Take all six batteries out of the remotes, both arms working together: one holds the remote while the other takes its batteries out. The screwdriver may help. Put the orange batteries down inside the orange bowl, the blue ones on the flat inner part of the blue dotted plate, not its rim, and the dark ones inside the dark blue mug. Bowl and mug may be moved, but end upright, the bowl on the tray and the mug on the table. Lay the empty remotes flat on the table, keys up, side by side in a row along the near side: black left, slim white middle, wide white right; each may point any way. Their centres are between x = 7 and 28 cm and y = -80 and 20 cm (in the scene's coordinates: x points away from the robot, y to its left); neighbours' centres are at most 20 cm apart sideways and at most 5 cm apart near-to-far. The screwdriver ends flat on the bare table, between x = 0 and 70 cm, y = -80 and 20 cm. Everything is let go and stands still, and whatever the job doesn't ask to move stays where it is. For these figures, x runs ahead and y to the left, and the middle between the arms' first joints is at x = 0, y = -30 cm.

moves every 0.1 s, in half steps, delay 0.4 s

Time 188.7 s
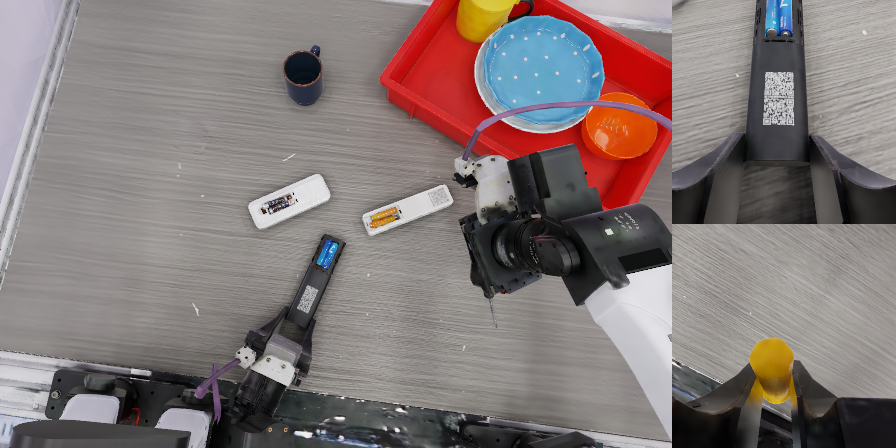C577 R553659272479597512590514542015 L490687257537520591593500462039

R562580465466514475490
R557584465468514476490
R551584469468514478490
R538578473476510485490
R526572473483508489490
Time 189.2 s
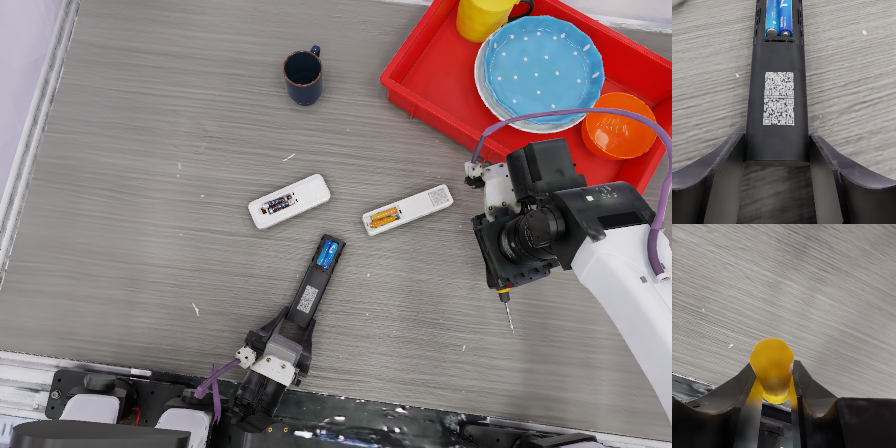C577 R563670272492600498594508533015 L490687257537520591593500462039

R514552474488506493490
R509538475491504495490
R506534476490504497490
R506532472488504496490
R506528467486504497490
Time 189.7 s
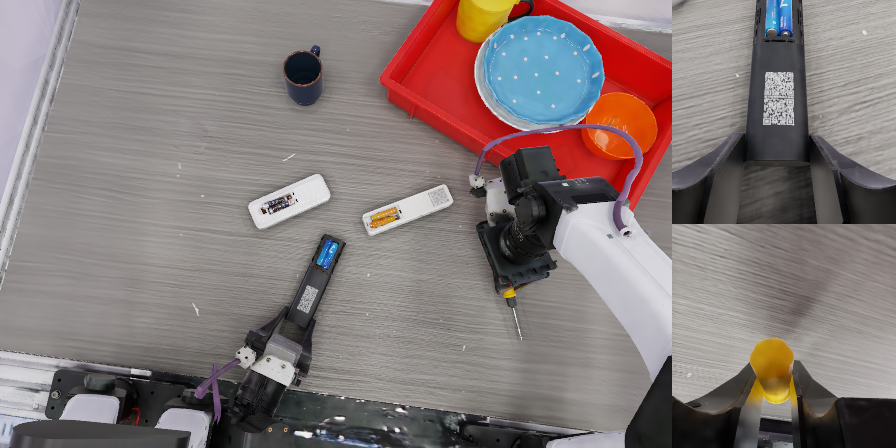C577 R570683271501599488596502528015 L490687257537520591593500462039

R506520467486504497490
R507516465486504497490
R507516465486504497490
R507516465486504497516
R507516465486504497516
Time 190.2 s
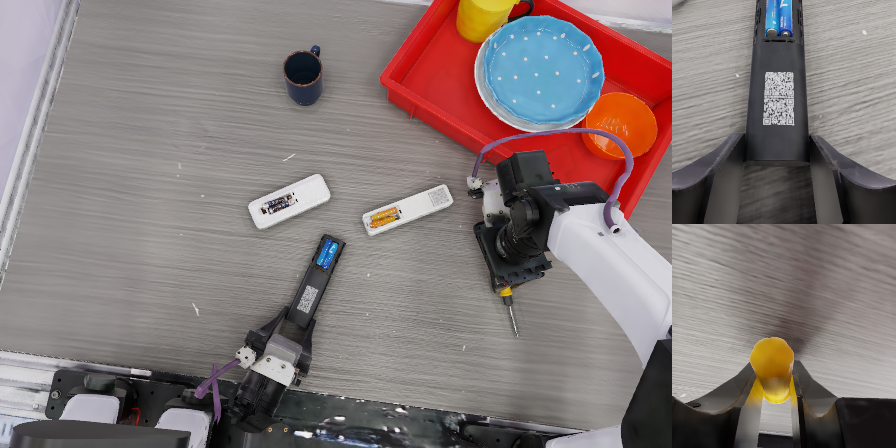C577 R570687272502599489596501527015 L490687257537520591593500462039

R506514467488504498514
R505506478492502498500
R504506480492502498500
R503506481492502498500
R504506480492500498500
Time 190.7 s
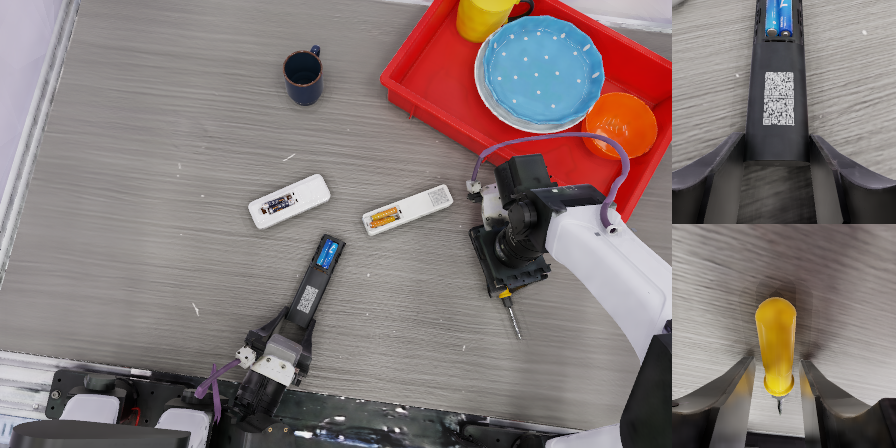C577 R570688270502599487596501527028 L490687257537520591593500462039

R503506481491500500500
R503506481491500500500
R503486481491500500500
R503466481491500500500
R503446481494500499500
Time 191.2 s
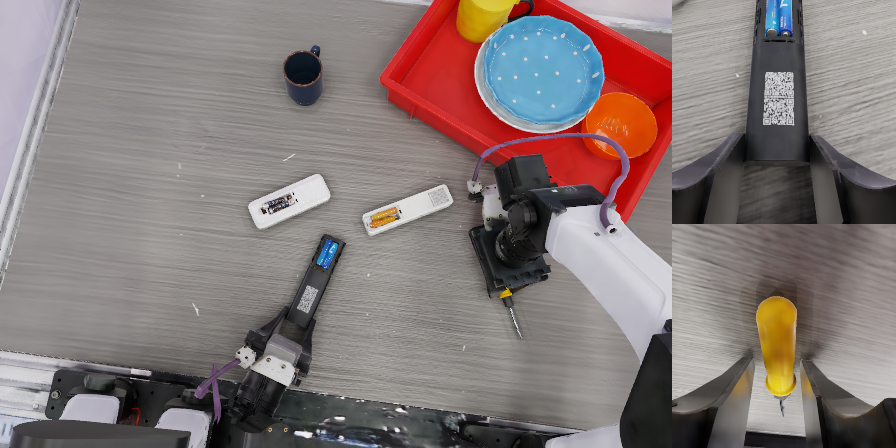C577 R570688270503599487597501526029 L490687257537520591593500462039

R500428491
R498434504
R498442517508498502500
R497458519508498502500
R497466519508498502500
R496468520508498502500
R495470522511498501500
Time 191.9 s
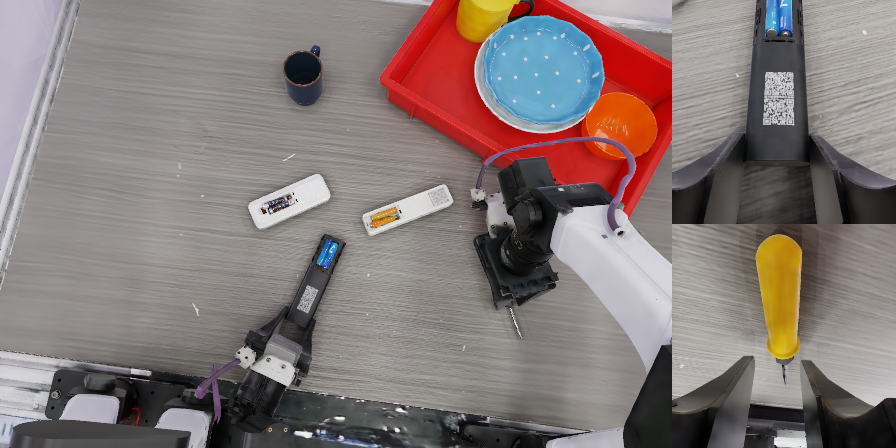C577 R571684265503598480597502525029 L490687257537520591593500462039

R496474520511498501500
R498480512508498502500
R498490504
hold
hold
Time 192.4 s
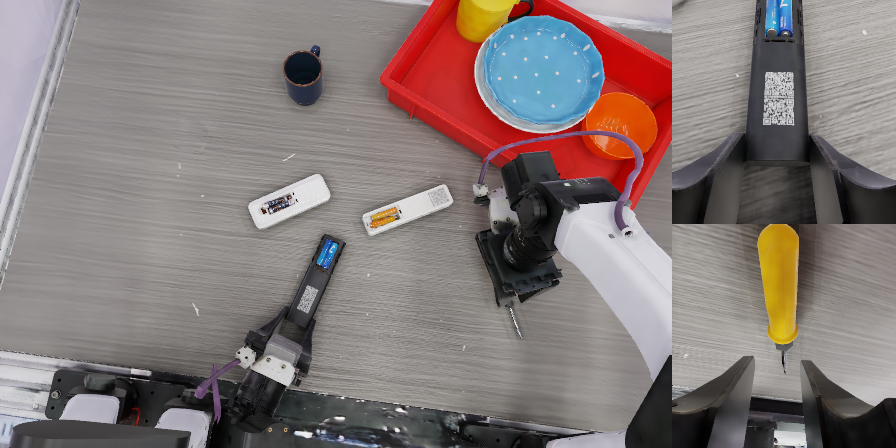C577 R571681267503598481597502525029 L490687257537520591593500462039

hold
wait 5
R473494508503508499500
R444484515505516498500
R421476523510524499500
R408472528510528499500
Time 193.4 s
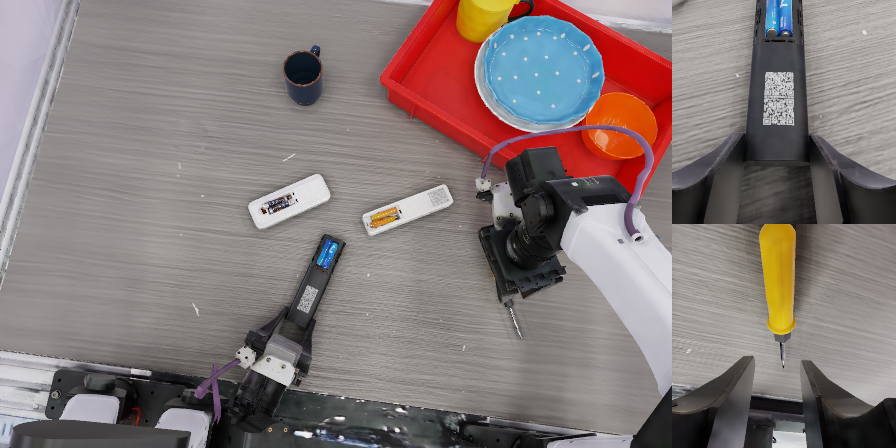C577 R571679268503599484597501526029 L490687257537520591593500462039

R406476522509534500500
R408480519506538501500
R407490516504540500500
R405496517504540500500
R404498518504540500500
R403500520504540500500
